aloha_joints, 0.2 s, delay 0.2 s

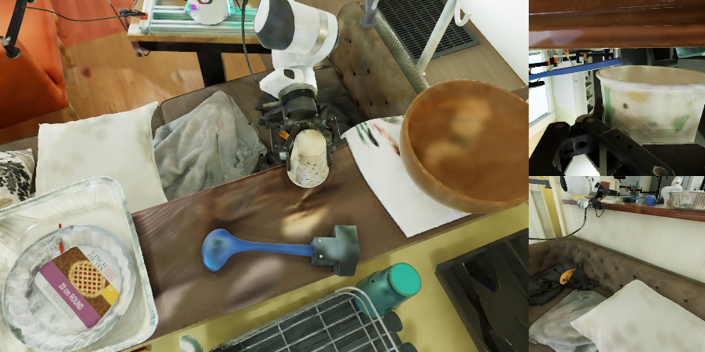R joints 69 55 -65 -79 -158 170 -151, 817 315 650, 98 14 -11, -14 99 1, 79. Camera 1198 242 1370, -45 -2 -89, -2 100 -2
[1.205, 0.956, -1.134, -1.372, -2.764, 2.976, -2.631, 0.91]

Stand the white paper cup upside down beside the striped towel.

[1.176, 1.001, -1.126, -1.295, -2.753, 2.993, -2.652, 0.91]
